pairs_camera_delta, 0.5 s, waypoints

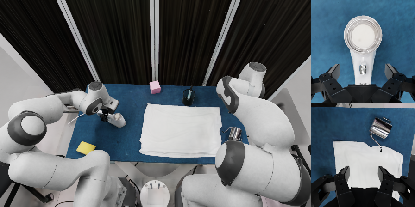R 424 18 1012, 1 52 85, -1 85 -52, 55. L -310 76 1205, 1 52 86, -34 81 -48, 85. Camera 1147, -1 -52 -85

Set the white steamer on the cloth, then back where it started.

R: position x=+0 y=+0 z=+0 grip=-1 | L: position x=-1 y=+1 z=-1 rotation rx=-0.1 ry=+0.1 rz=+0.0 grip=-45
